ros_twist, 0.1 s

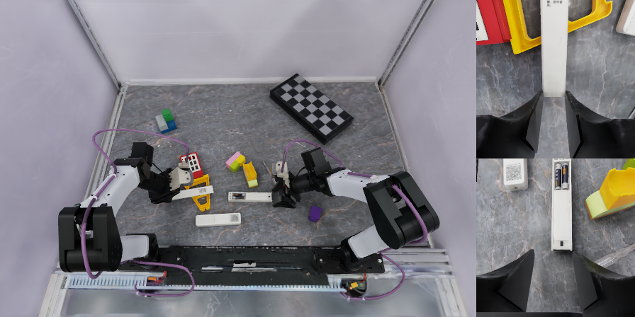R 201 -86 43, -4 85 -53, 100 -1 -10, 51. L 201 268 50, 11 -43 -90, -97 -25 -1, 28. Camera -161 7 953, 49 3 -87, 1 -100 -3

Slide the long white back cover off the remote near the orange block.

right_twist: {linear: {x: -0.016, y: -0.013, z: -0.039}, angular: {x: -0.10, y: 0.10, z: -0.05}}
right_gripper: {position: 0.052}
left_twist: {linear: {x: -0.011, y: 0.140, z: 0.003}, angular: {x: -0.01, y: -0.06, z: 0.13}}
left_gripper: {position: 0.017}
